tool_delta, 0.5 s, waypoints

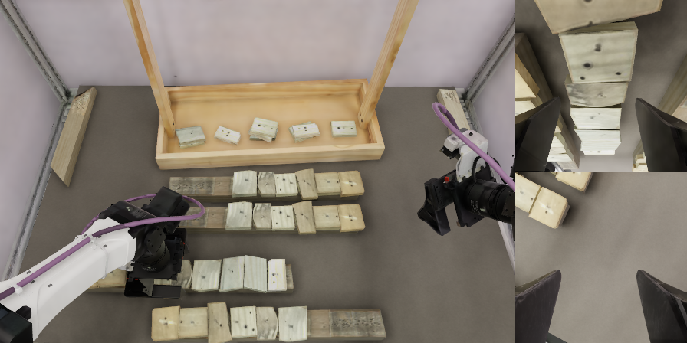R 340 677 328, -34 72 60, 87 0 50, 80. L -165 807 234, -4 100 1, 1 -1 100, 82. Camera 875, -1 86 51, 100 1 0

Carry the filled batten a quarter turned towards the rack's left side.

R500500500500500500501 L499498523502502499499
